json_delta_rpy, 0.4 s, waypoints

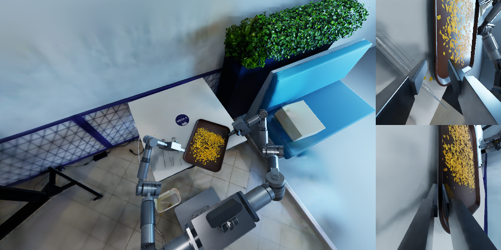R 465 -437 22, 12 77 -63, 51 49 70, 6. L 517 -20 52, -31 -64 -70, -55 -48 68, 30. Camera 103 145 1203, 44 -23 -87, -47 -88 0

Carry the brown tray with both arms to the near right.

{"right": {"position": {"x": -0.2, "y": -0.1, "z": -0.2}, "grip": 0.00}, "left": {"position": {"x": -4.2, "y": -6.6, "z": -12.7}, "rotation": {"roll": 0.0, "pitch": -0.1, "yaw": -0.4}, "grip": 0.30}}
